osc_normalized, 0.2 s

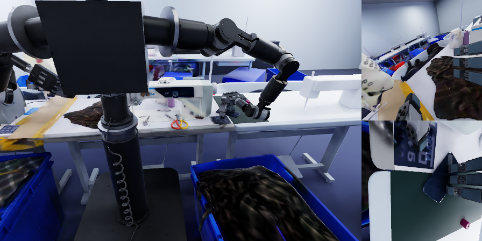R 302 -604 18, -9 1 -100, -78 62 7, 86, tips -112 -50 140, -140 -149 130, -115 -169 129, -88 -187 129. L 422 439 198, 93 -1 -36, 0 -100 3, 114, tips -112 41 144, -161 174 130, -136 196 130, -109 215 122. Camera -812 -185 621, 87 -10 -49, -11 -99 0

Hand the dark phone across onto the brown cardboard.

[-0.077, -0.010, -0.006, 0.000, 0.000, 0.000, -0.49, 0.000, 0.000, 0.000, 0.000, 0.000, 0.000, 0.000, 0.000, 0.000, 0.000, 0.000, 0.000, 0.000, 0.000, 0.000, 0.000, 0.000, 0.000, -1.00, 0.000, 0.000, 0.000, 0.000, 0.000, 0.000, 0.000, 0.000, 0.000, 0.000, 0.000, 0.000]
